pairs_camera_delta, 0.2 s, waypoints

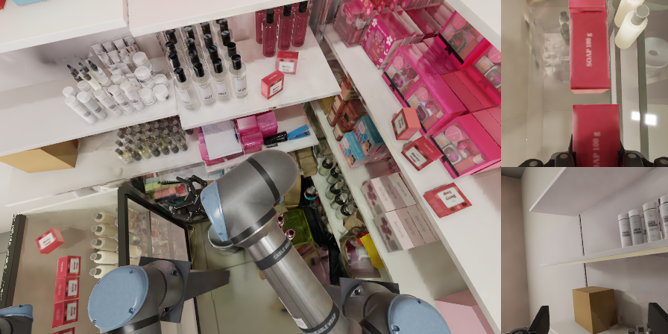R -268 75 761, -92 -39 -3, 34 -83 44, 88. L -618 571 735, 0 18 98, 97 -25 5, 32. Camera 937, -5 -41 -91

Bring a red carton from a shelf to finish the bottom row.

R: position x=+1 y=+0 z=+0 rotation rx=-0.2 ry=+0.2 rz=+0.1 grip=-1 | L: position x=-5 y=+1 z=+17 rotation rx=+0.3 ry=-0.6 rz=+0.0 grip=-32
